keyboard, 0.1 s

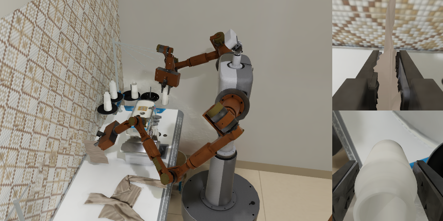R -5 1086 1805, -12 99 -5, -90 -9 44, 36. L -382 1147 1356, -75 64 15, 14 -7 99, 8. Camera 1330, 0 56 83, 100 0 0

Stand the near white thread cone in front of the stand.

R> d2 f23 s11 e1 x11 L> a2 f9 s16 i1 x8
